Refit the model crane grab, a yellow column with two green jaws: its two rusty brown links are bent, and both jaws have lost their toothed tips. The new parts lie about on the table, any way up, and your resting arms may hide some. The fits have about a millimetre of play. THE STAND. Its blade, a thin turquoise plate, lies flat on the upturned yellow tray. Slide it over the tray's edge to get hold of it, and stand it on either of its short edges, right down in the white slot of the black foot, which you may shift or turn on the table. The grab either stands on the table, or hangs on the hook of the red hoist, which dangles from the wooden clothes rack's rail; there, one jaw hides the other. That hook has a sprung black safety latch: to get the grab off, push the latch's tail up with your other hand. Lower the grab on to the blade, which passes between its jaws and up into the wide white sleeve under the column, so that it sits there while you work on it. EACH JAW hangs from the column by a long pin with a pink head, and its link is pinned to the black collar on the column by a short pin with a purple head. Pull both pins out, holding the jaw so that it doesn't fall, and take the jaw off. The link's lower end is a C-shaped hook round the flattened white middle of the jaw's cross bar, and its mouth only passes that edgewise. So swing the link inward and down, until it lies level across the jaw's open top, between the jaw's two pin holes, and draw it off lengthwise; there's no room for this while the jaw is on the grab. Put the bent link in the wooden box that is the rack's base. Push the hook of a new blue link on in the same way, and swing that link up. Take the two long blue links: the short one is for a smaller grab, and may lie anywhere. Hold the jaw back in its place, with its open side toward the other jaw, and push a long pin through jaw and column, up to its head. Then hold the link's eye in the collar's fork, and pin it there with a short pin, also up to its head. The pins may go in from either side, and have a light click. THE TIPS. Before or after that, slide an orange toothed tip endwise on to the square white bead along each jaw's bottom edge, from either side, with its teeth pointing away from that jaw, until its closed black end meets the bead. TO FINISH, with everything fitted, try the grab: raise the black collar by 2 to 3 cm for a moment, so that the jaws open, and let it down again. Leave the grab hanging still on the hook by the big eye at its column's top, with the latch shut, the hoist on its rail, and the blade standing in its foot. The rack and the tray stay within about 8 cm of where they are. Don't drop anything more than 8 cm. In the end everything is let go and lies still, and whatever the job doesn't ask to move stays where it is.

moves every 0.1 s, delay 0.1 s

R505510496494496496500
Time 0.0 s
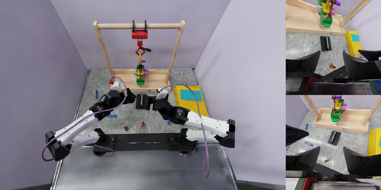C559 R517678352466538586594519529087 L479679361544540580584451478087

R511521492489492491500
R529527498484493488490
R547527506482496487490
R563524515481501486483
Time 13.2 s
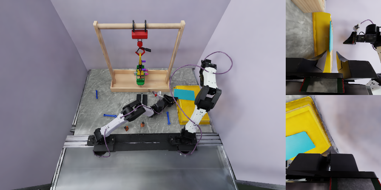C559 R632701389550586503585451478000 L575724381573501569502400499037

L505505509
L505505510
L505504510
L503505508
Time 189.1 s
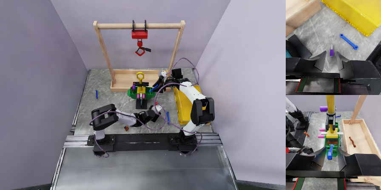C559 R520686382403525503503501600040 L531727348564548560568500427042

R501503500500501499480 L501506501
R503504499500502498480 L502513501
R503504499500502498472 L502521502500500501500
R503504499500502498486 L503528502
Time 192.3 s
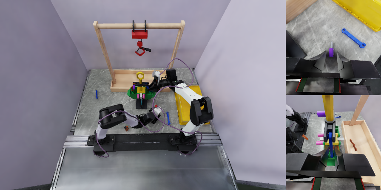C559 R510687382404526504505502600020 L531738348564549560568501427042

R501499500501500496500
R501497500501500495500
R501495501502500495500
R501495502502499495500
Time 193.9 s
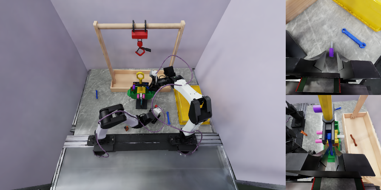C559 R511688382409541505506503600020 L531738348563549560568501427042

R500495501
R500496501
R500497501
hold
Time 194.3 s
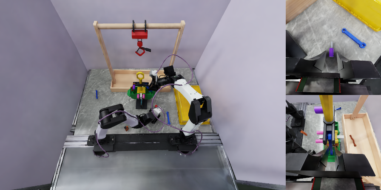C559 R511687382409541505505501600020 L531738348563549560568501427042

hold
hold
R500500500500500500480 L500499501500500500460
R500500500500500500480 L500499501500500500460
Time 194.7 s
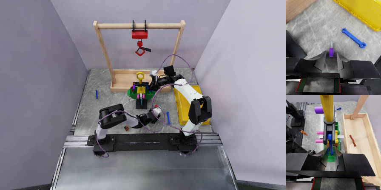C559 R511687382409541504505501600017 L531738348563549560568501427036

R500500500500500500487 L498503499499500502471
R500500501500500500493 L495506498499500504486
R500499501500500500493 L492499499499498505486
R500499501500500500493 L489492500498497506486
R500498501501500502493 L481476505500491507490
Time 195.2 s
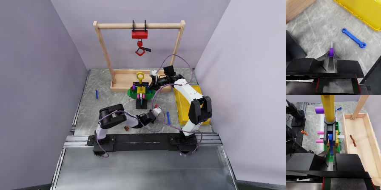C559 R511687382409541504505501600008 L530738348563549560568501427015

R501497501 L475461508501485506490
R501496500501500504493 L471441507504478502490
R500495499501500505493 L469426506507473498490
R501494499502499506493 L467420500508471497490
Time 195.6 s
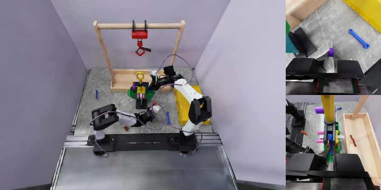C559 R511687382409541504505501600008 L523728350551552568577507437015

R501493498502499507493 L463421497508470497490
R502493498502499508493 L462423501508470497490
R502492498502500508493 L460426505508469498490
R502492498502500507493 L464427514507470496490
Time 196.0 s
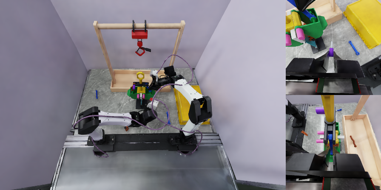C559 R511687382408539503504501600008 L518703349537543582590504457015

R501492498502500505493 L470428521507471495490
R501492498502500504493 L474434530506474494490
R501493498502500504493 L477440536506476494490
R501493498502500504493 L479465538504480498490
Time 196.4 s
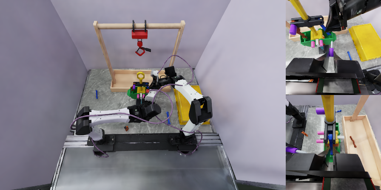C559 R511687382407537504504501600008 L514678354520535591598495480015

R501493498502500504493 L482488534502486503490
R500493498501499503493 L488506520500492506490
R500495498 L493510510499496507490
R500496498 L496505504500498505490
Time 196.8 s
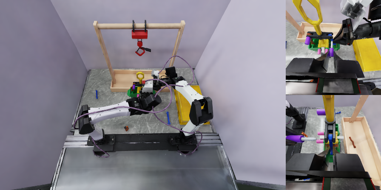C559 R512686382406535505505500600008 L510671363509532594599493493015

R500496498 L498503503500498503490
R500496498 L498501503501498503490
R499497498 L498501503501498503490
R499497498 L498501503
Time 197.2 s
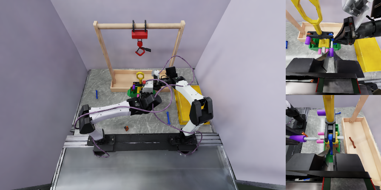C559 R512685382406534504505500600008 L509672363508533594600494494015

R499498498 L498501502
R499498498 L498500502
R499498498 L498499501
R499499499
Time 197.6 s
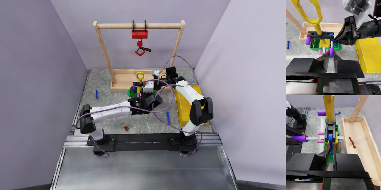C559 R512685382406534504505500600008 L509672364506532594600496495015

hold
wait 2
L500500502
L501500504
L501500506
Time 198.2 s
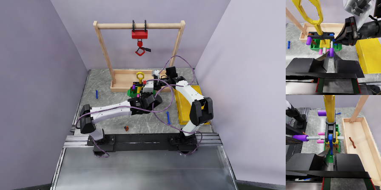C559 R512685382406534504505500600009 L509672364505532595600497496015

L502500506
L504500506
L506500506
L507500506500502497490
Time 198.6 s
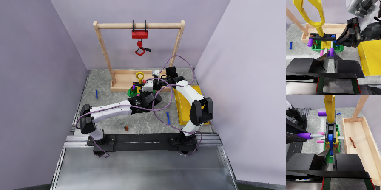C559 R512685382406534504505501600009 L507672366503532595600499497015

L507500506500502497490
L508500503500502497490
L508501501499503497490
L508501501499502497490
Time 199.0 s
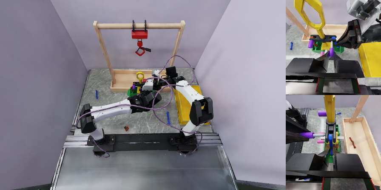C559 R512685382406534504505501600009 L507672367503531595600499497015

L508501501499502497490
L508501501499502496490
L507501501499502497490
L507500500499502497490
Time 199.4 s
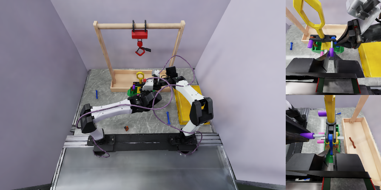C559 R512685382406534504505501600009 L508672367503532595600499497015

L505500501500502497490
L503500502
L501500501
L499500502
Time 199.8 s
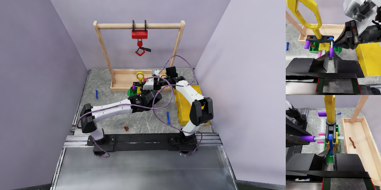C559 R512685382406534504504501600009 L510672368506532595600496495015

L499500502
L499500502
hold
hold
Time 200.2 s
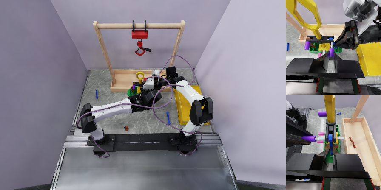C559 R512685382406534504504500600009 L509672369506533594600497495015

hold
L499499501
L500499502
L500500503
L500500504
L500500504
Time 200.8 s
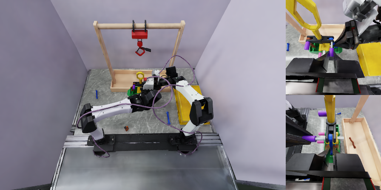C559 R512685382406534504504500600009 L509672369506533594600497494015

L500499503
hold
hold
L501500501
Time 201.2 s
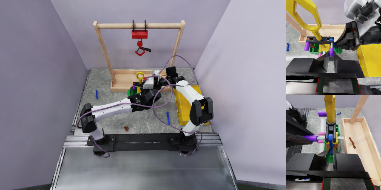C559 R512685382406534504505500600009 L509672370506532594600497495015

L501500503
L501499504
L501499505
L501499505
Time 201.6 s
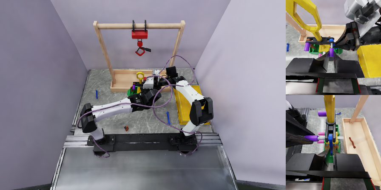C559 R512685382406534504505500600009 L509672371506532595600497495015

L501499505
L501500505
L501500504
L501500504
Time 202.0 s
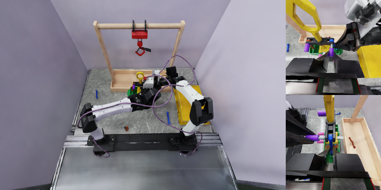C559 R512685382406534505505500600009 L509672371506532595600497495015

L501500504
L501500503
L501500503
L501500502
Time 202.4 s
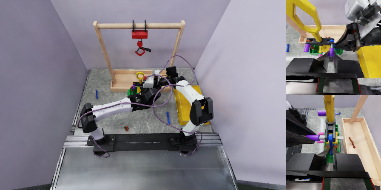C559 R512685382406534505505500600009 L509672372506532595600497495015

hold
L501500497
L501500497
L501500497
L500500497
L500500497
L500500498
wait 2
R500500499500500500514
L500501500
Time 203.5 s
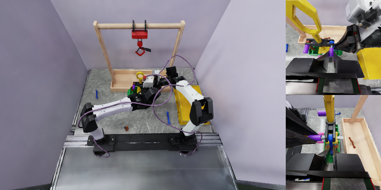C559 R512685382406534505505500600009 L509672373506531595600496496015

hold
R502501501500501499492
R503502503500502499490
R503502503500502499492
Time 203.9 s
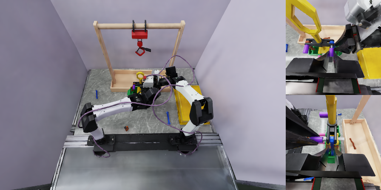C559 R511684381406533503503500600016 L509672373506532595600496495015

R503502502
R503502502
R502502501
R502502501
R502502501 L499500502
R501502501 L499499503
R501502500 L499499505
R501502500 L499499505
L499499506
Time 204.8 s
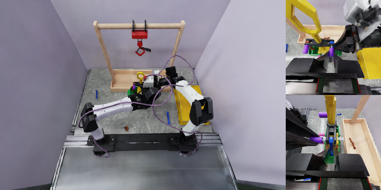C559 R511684382406533504504500600012 L510672373506532595600496495015

L498499508
L498498510501499500490
L498498511
L498498510
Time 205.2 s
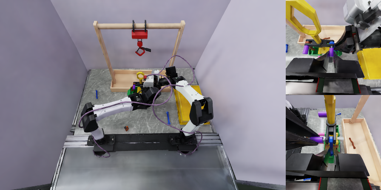C559 R511684382406533504504500600012 L510672374506532595600496495015

L498498508
L498498507
L498498507
L498498507
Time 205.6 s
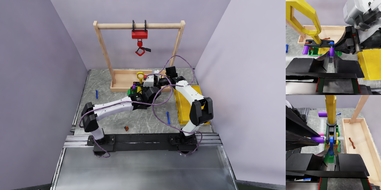C559 R511684382406533504504499600012 L510672374506532595600496495015

L498499507
R501501498 L498499505
R501500498 L498499504
R500500497 L498499504
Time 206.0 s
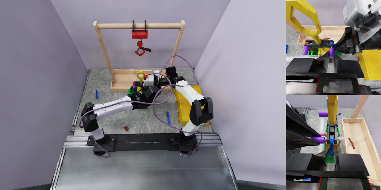C559 R512685382406533505504499600012 L510672375506532595600496495015

R500500497 L498499503
R500500497 L498499503
R500500497 L498499503
R500500497 L498499503
R500500497 L498499503
R500500497 L498499503
R500500497 L498499503
R500500497 L498499503
R500500498 L498499503
R500500498 L498499503
L498499503
L498499503
L498499503
L499500500500499500490
L500500498500500500490
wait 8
R499499500500500500510
